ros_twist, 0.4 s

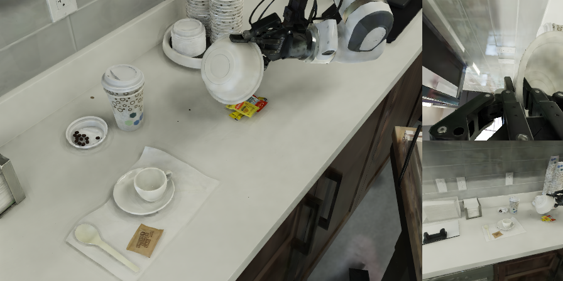R 498 -197 198, 90 40 18, 17 6 -98, 10. Camera 407 663 754, 12 -70 -70, -99 -16 0

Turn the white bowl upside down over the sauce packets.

twist: {linear: {x: 0.000, y: -0.001, z: -0.040}, angular: {x: -0.04, y: 0.07, z: 0.00}}
gripper: {position: 0.010}
